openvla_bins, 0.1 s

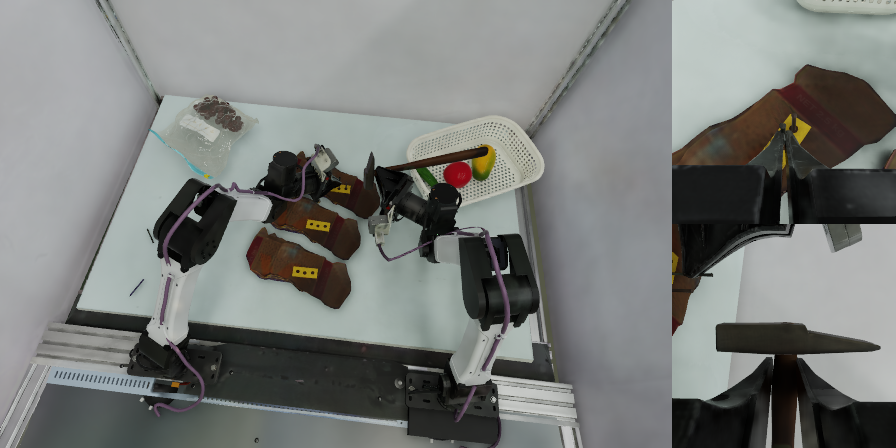R 104 -118 953, -81 -48 32, -4 -51 -86, 20. L 2 -114 1062, 84 -28 47, 47 80 -37, 1. Camera 955, 2 -46 -89

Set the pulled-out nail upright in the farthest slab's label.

128 128 128 128 128 128 0 128 131 133 125 128 129 0
